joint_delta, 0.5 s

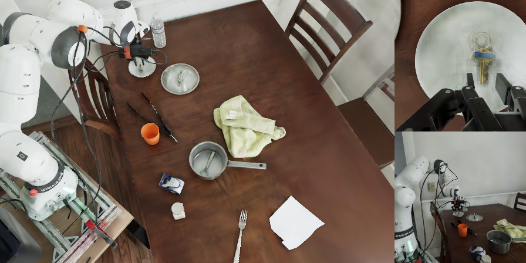R joints 10 43 9 -98 -10 141 -21, 637 205 36, 0 -1 -100, -72 69 -1, 34. Camera 109 -629 1123, 34 30 -89, 64 -76 0

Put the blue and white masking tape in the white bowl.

R434312480261549555564555
